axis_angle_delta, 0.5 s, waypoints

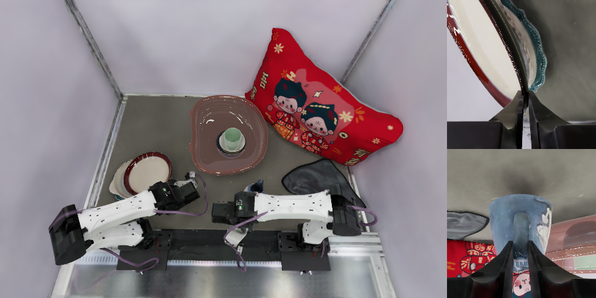R 106 -89 135, 25 -14 -96, 41 91 -3, 15. L 162 262 115, 61 31 -73, -57 -46 -68, 5. Camera -141 22 977, 50 -1 -87, 1 -100 2

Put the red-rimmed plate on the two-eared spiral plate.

right position: -0.1 5.8 0.6; rotation: 0.03 -0.04 1.00 20.6; gripper: 0.0
left position: 1.2 5.8 -4.3; rotation: 0.84 -0.06 0.54 13.1; gripper: 0.0
